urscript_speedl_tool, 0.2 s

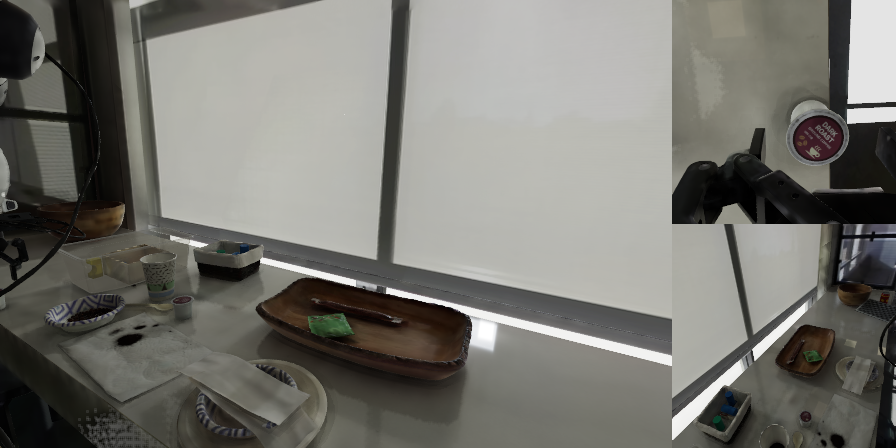R -828 341 749, 2 100 -1, -56 0 -83, 81. Camera 407, 1 21 98, 100 -3 0

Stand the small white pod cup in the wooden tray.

speedl(in_tool([0.000, 0.001, 0.033, 0.00, 0.00, 0.00]), a=5)
rq_move(17)
